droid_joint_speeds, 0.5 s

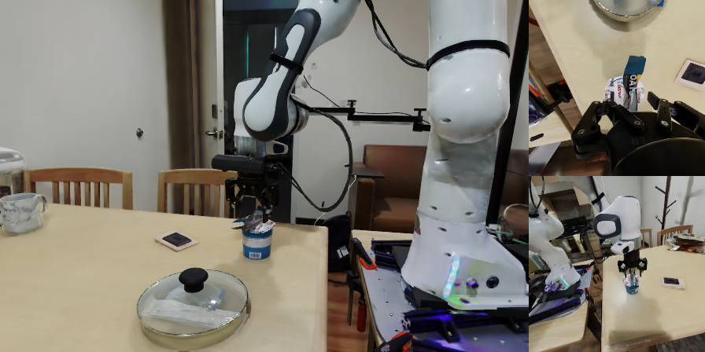R joints -23 8 2 -149 -1 157 85, 409 -158 101, 0 0 -100, 97 -25 0, 75. Camera 257 614 399, 15 -96 -23, -99 -16 2

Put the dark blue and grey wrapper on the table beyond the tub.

[0.00, 0.00, 0.00, 0.00, 0.00, 0.00, 0.01, 0.88]
